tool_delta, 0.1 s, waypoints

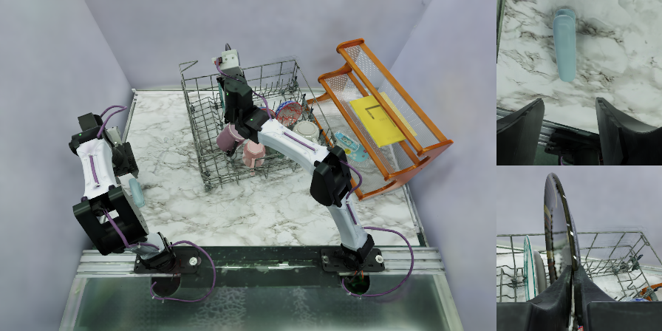R -27 615 678, -2 -1 100, 97 -25 2, 5. L -392 800 408, -11 96 25, 91 0 40, 52. Camera 948, 1 87 49, 100 -1 0

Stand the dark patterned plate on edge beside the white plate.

R456475509501500501495 L500500501500500500501
